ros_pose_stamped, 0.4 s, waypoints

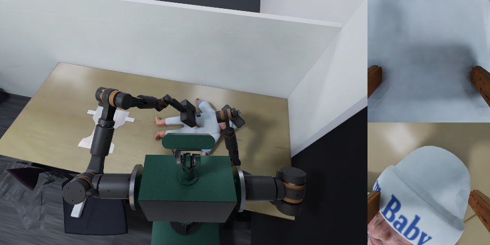R 463 -281 115, 41 -20 -89, -72 -67 -18, 72. L 458 -71 96, -2 -62 -79, -100 -2 4, 72. Camera -148 8 1141, 49 1 -87, 1 -100 0
right_pose: {position: {x: 0.4633, y: -0.2809, z: 0.1154}, orientation: {x: 0.883, y: -0.405, z: 0.237, w: 0.006}}
right_gripper: {position: 0.0720}
left_pose: {position: {x: 0.4578, y: -0.0709, z: 0.0956}, orientation: {x: 0.679, y: -0.657, z: 0.218, w: 0.243}}
left_gripper: {position: 0.0720}

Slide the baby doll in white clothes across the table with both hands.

right_pose: {position: {x: 0.4632, y: -0.2783, z: 0.1258}, orientation: {x: 0.890, y: -0.393, z: 0.232, w: 0.011}}
left_pose: {position: {x: 0.4561, y: -0.0640, z: 0.1040}, orientation: {x: 0.681, y: -0.659, z: 0.212, w: 0.239}}
